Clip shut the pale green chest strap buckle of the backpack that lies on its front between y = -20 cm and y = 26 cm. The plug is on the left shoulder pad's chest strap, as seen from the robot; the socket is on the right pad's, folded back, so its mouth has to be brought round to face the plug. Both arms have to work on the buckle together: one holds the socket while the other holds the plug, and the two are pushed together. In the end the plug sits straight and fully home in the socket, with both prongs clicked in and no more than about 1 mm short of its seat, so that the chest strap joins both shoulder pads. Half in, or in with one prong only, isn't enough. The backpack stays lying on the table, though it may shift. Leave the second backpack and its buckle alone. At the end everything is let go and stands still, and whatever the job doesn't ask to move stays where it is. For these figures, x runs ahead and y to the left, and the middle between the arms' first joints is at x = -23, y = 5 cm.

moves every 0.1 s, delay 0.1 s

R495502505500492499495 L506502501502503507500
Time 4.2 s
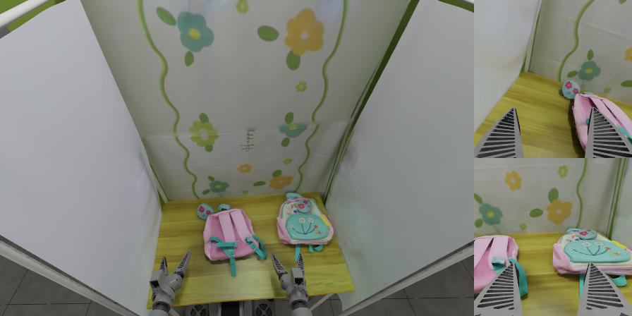C547 R561777348500540592600499500119e541732188 L432777347501539592594468513120e445731185

R491505509499484498495 L512503503504506514500
R487506512499481498490 L516505502505507517491e460495497
R486505514499481498493 L517505502505507517491e460498500
R487505514499481498491 L520505502505509517491
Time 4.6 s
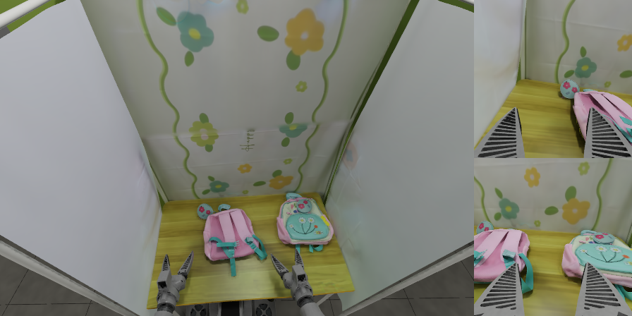C547 R557779351482541589598496521109e551740193 L435778348500534594599486505113e437730184

R487505514500481498494 L518504503505508516500
R487505514500481498491 L517504503505507516493
R488504514500481498494 L517503504506508516500
R489503514500481498491 L517503504506508516494
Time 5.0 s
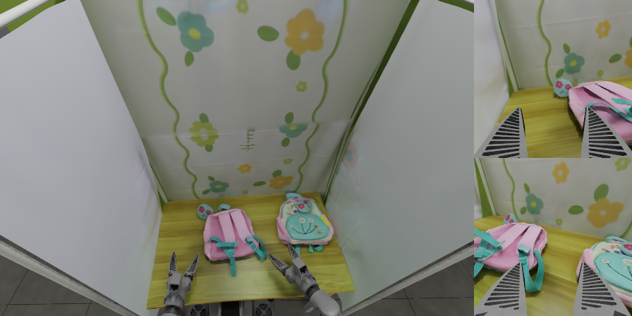C547 R552782355460543581588494547096e569750204 L442781349502528596599510494102e428731185

R489503514500481497494 L518503504506507517500
R490503514500481497491 L518503504505507517493
R490502514500481497494 L517503504505508516495
R490502515500481497491 L516502504506508516493
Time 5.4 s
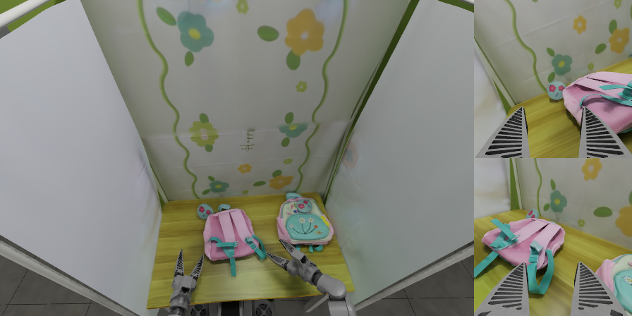C547 R547785359441546567572492569084e585755220 L449782350506523597593535486093e423735189

R489502514500480498494 L517503504506507516495
R490502514500480498491 L518503504506507516493
R491502515500481497493 L517503504505507516500
R492501516500481497490e531485553 L517503504505507517493
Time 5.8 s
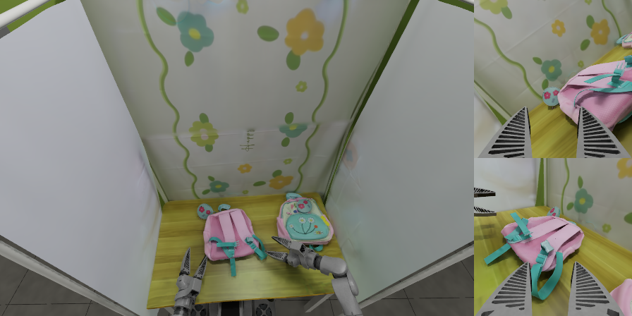C547 R542788363426549547550492586071e598755239 L455784352511517598580557480083e418738192

R493499517501482497494e530480555 L516503504506507517495
R496500517501482496491 L515504503505507516493
R495499517501481497494 L516504503505508516500
R495495521502482497491e507486562 L516504504505507517494
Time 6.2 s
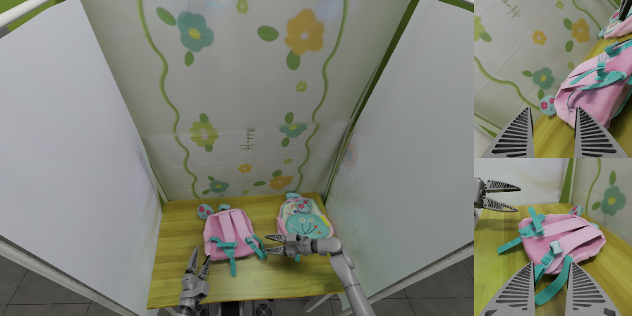C547 R537792365418552523524494597058e606750261 L462785353518514597561576478074e414742196

R496493523503482497494e501485563 L516504504505507517500
R498492524503482497491 L514503504506507516493
R495491526503483498494 L515504504506507516495
R498488529503483498491 L516504504505507517493
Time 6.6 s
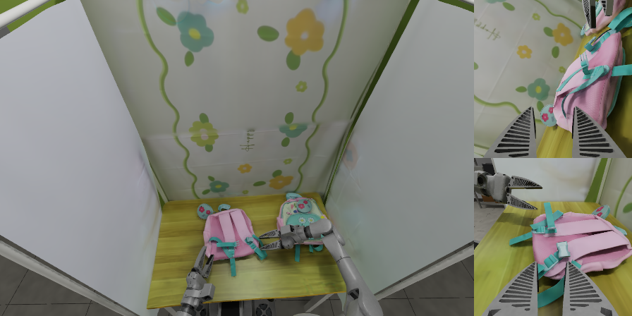C547 R532796368416555499496496600046e606744283 L468787354525512596539590479065e411745201

R499487531504481497494e495430584 L515504504505507517496
R504486528504486497500e495440567 L515505504505507516493
R511484528505490496500e496449550 L515505504505507516495
R516482528506495496500e499457535 L515505504505507517493
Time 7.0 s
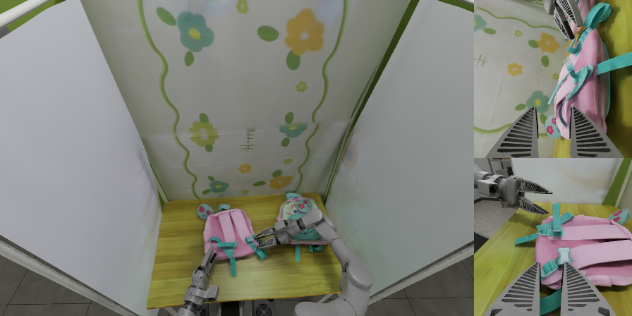C547 R527798369417554484480498598039e605733300 L475789356532512594514598483055e407747206

R515481526507498497500e501469522 L515505504505507517500
R506482521506500499500 L515505504505507517493
R500491509 L515504504506506517495
R499498503 L515504504506506516493
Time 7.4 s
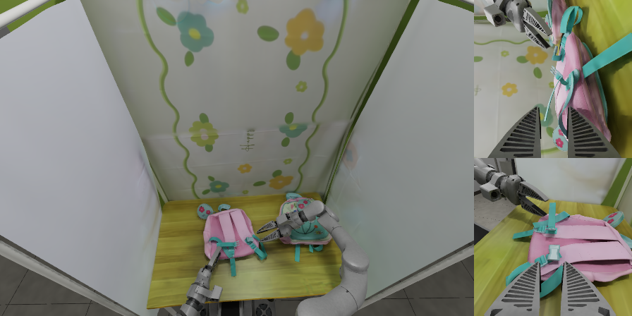C547 R531793375419557485477493597039e605724307 L481791357538514592488599490045e405750211

L514504504505507516500
L508502503503504510500
Re501492503 L509501502503504508496
Re501491503 L510503502503505510500
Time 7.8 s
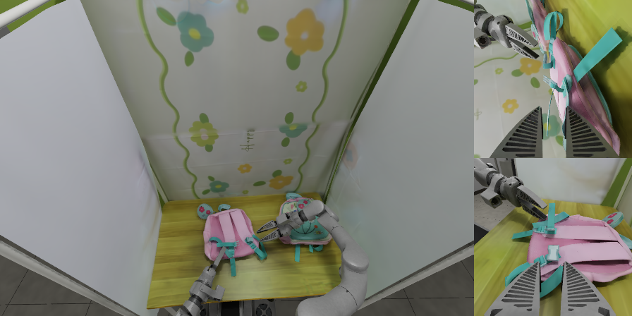C547 R531794375419557484477494597039e605724308 L486792358541517590469595497038e403752215

R500493506 L510503502503505510500
L507501501502503506500
R501503497 L506501501502502505495
R501503498 L507501500502503506495
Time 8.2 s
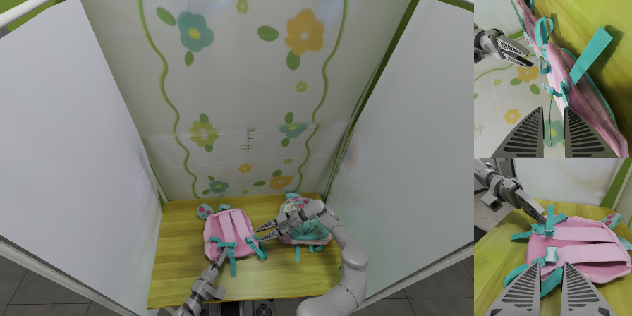C547 R531793376419557485477493597039e605722308 L488793359544518588458591502034e401753218

L507502501501503506500
L507501501501503506500
Re501491503 L507500501502503506500
Re501491503 L506501500502502505500
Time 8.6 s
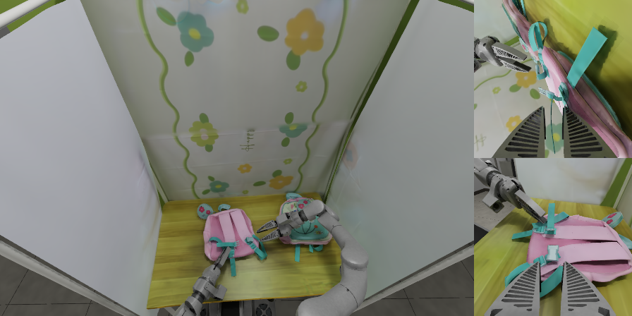C547 R531794375419557485477494597039e605721309 L491794359545521587451587505030e401754220

R499494505 L504501500501501503500
hold
R501504496
R501504496
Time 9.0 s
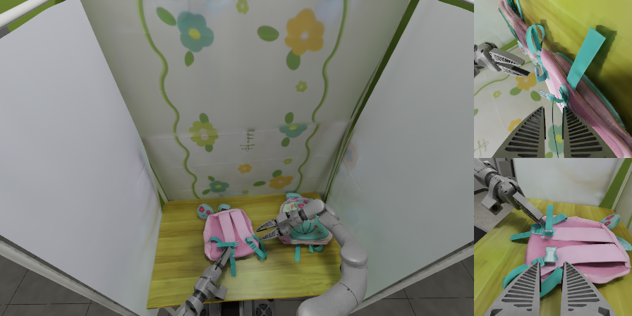C547 R531792376419557485477493597039e606720309 L492794359545521587448585506030e400754221

hold
hold
hold
hold
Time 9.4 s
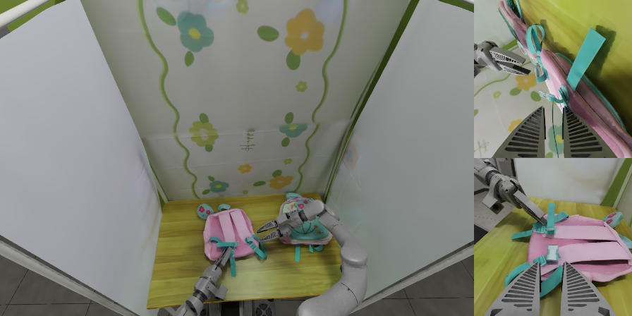C547 R531793376419557485477493597039e606719309 L492794359545521587448585507030e400754221

hold
R492504499501502500500 L502500507500500502491
R484509498501505500500 L504500514500500504491
R491508496500503500500 L503497511
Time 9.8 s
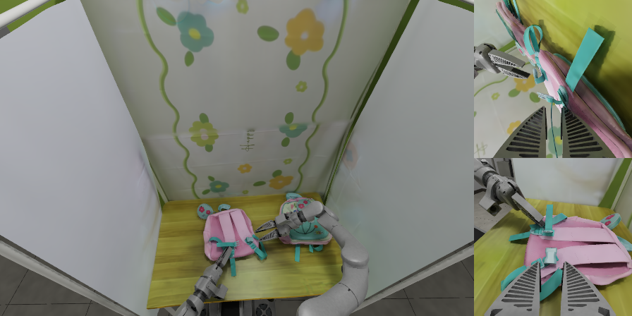C547 R528794376418557488480492598039e607719308 L492795361545523586446584506023e401755222

R493507496500503500500 L503496511501500502492
R491509497501503499500 L504499511501500503491
R491511495500503499500 L503498512
R496506498 L501499507
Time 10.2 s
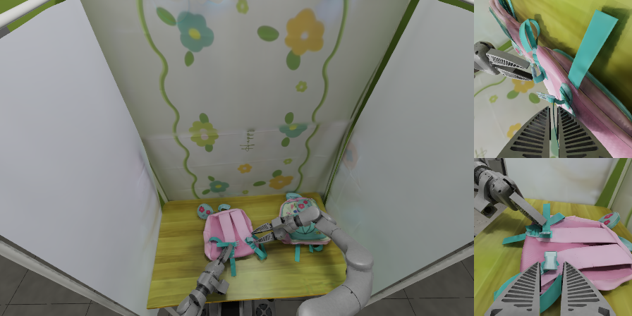C547 R524796375418556492484491598039e609718305 L494795365544524586443582507012e402758226

R498507497 L501500505
R497508497 L502502504
R496509496 L502501504
R496509496 L501501503
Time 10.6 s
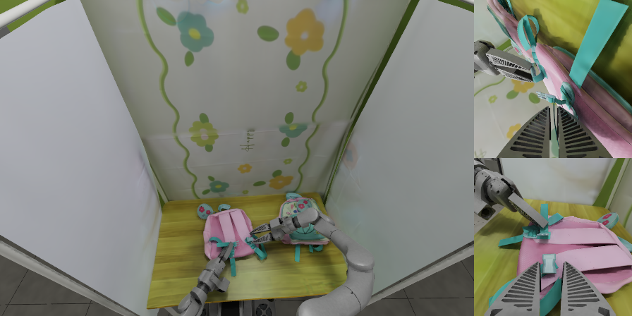C547 R522797375417556494486490599039e610718305 L494795367544523587442581507012e403759228

R498508497 L501501502
R500506497 L502501503
R502505497 L502501505
R502505498 L502501505
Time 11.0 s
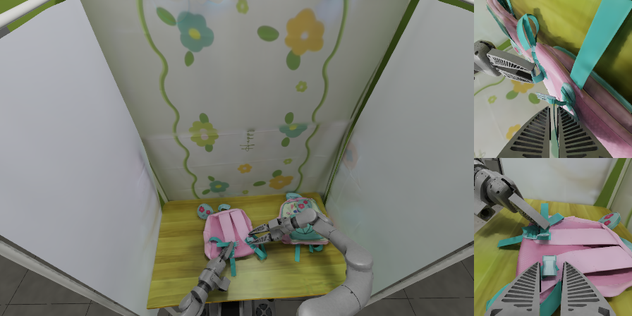C547 R520798375417556493486491599039e609719305 L495795368544523587442581507012e403760228

R502505498500500499461 L501501503499500500488
R502505497500500499461 L500500501499500500488
R502504498500500499473e501496501
R502503498500500499473e500496502
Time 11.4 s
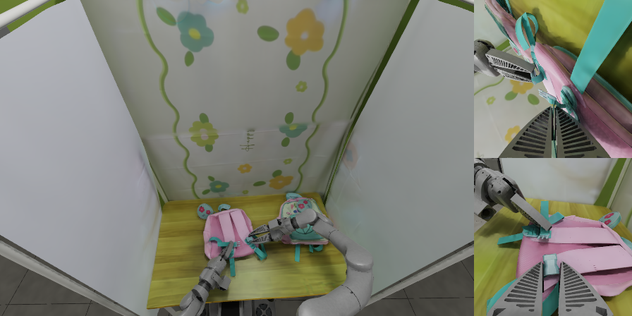C547 R520799374417556494486491599028e609718305 L496795369544524586442581507004e404760229

R501500500500499499473
hold
hold
hold
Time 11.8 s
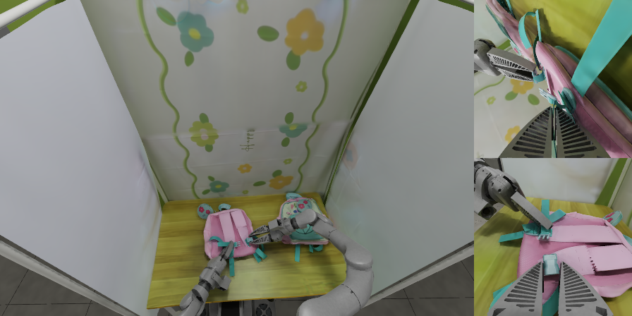C547 R520799374418557493485491599028e609718305 L496795369545524586442581507004e404760229

hold
hold
hold
hold
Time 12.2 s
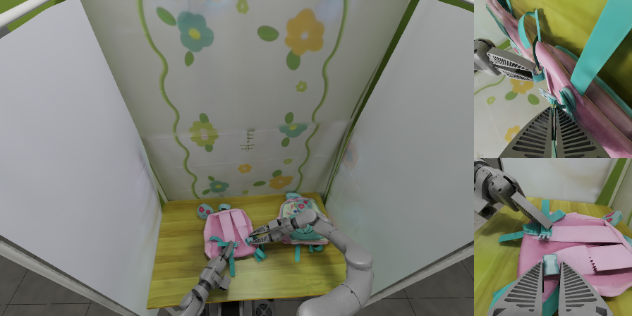C547 R521799374418557493485491598028e609717305 L496795369544524586442581507004e404760229

hold
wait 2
R500499499501501492490 L498500500
R501499499502502484490 L496500500
R502496501503502481490 L495500500
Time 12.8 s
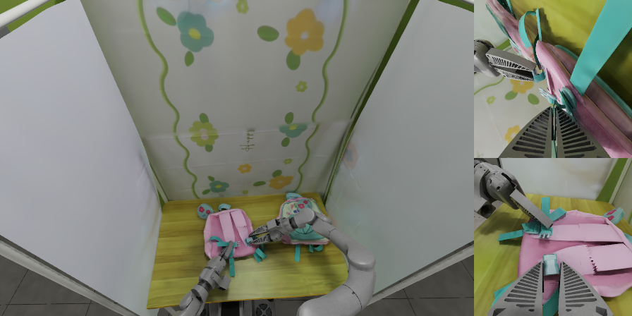C547 R520799374422562494485491599028e610714305 L495795369544524586443582507004e403760229

R502496501503502481490 L494500501
R501496501503502481490 L494500501
R500496500503501481490 L494499501
R499496500503501480490 L494499500
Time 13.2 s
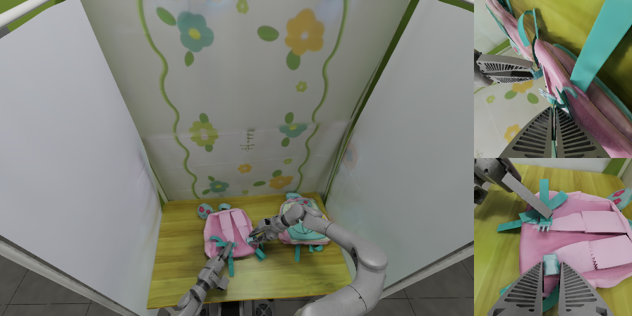C547 R521798374442581499486491599028e612704305 L493795369545524586443582507004e402759229

R497495499503501481490 L494500500
R496495498503501481490e484487525 L494500500
R495495498503501481490e478488530 L495499500
R493497496503500482490 L496499499
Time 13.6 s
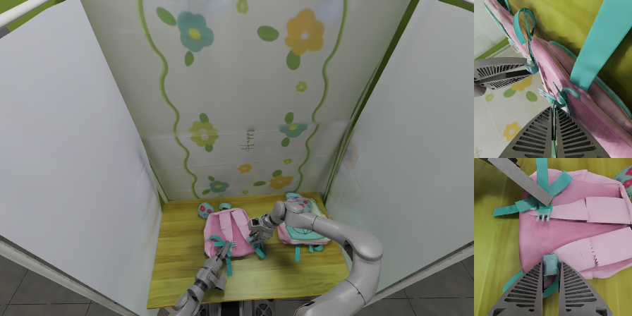C547 R522797374467594504487491599028e607697314 L491795369544524586442581506004e401758228

R492496497503500482490 L497500499
R491495497502500482490 L496500499
R490495497502500482490 L496500499
R490496498503501481490 L497500499
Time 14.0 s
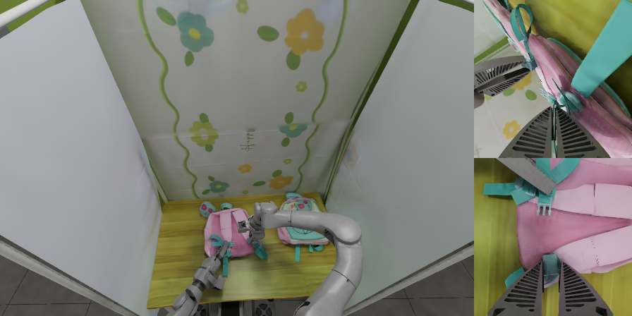C547 R522797374494599508486491599028e592692327 L489795369544524586442581506004e399757228

R490497498503501481490 L497499498
R489498497502500482490 L499499498
R489498496502500482490 L502500498
R490499496502500481490e422477509 L502500499
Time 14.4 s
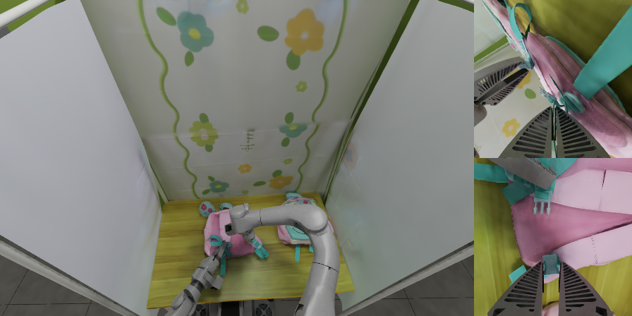C547 R520796373522597512487491599028e567688337 L487795369544524587442581506004e398756228

R489496500503500481490 L502500499
R486495503504499482490 L502500499
R486497501504500482490 L502500499
R488498499502499490514
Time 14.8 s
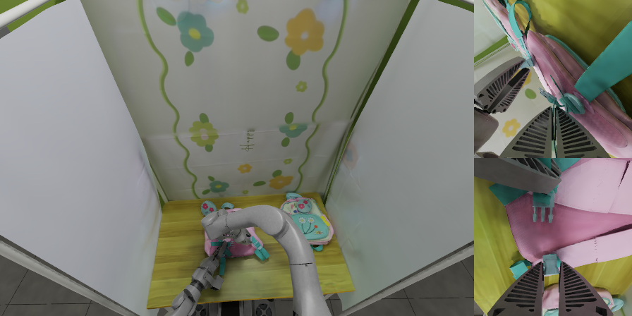C547 R520796373548587514487491599028e539683338 L487795369544524586442581507004e398756228

R488499499501498498512
R495500499500499501511
R497501499
R497501498
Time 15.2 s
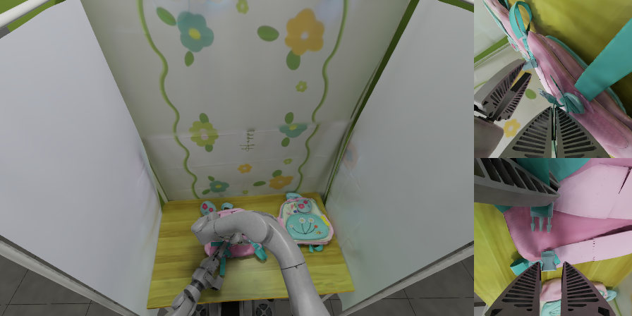C547 R518795373553583516485490598038e529684335 L487795369544524586442581507004e398756228

R497501497
R497501497
R499501499498500507500
R500501499497499514500
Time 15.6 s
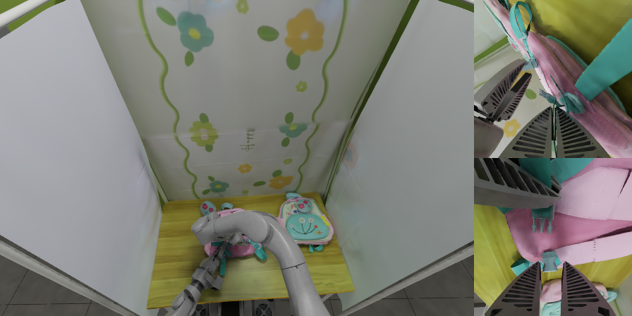C547 R517795372551585516485491598038e532683336 L487795369544524586442581507004e398756228

R504500501498499517500e557477507
R505500500497500518500e558474501
R503498504498499518500
R504498503498499518500
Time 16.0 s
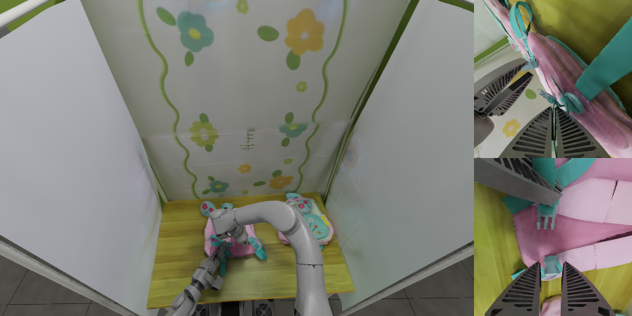C547 R516796372529595513485491598038e551677338 L487795369544524586442581507004e398756228

R504499500497500518500
R504499503498499518500e557492484
R503499503498499518500e556496480
R501497503498499518500
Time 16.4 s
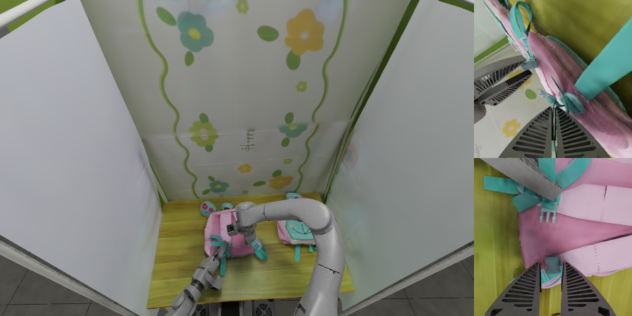C547 R517796372505600508485492599038e575673333 L487795369544524586442581507004e398756228

R502498501498499518500
R502498500498499518500
R501498500497499518500
R501498501497499518500
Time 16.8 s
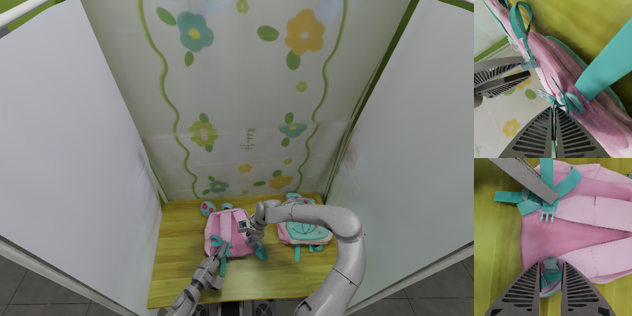C547 R518795372480598505485492598038e595677324 L487795369544524586442581507004e398756228

R503499502498500518500
R504501500497500518500e530532472
R504502499497499518500e524533475
R504503499497500518500
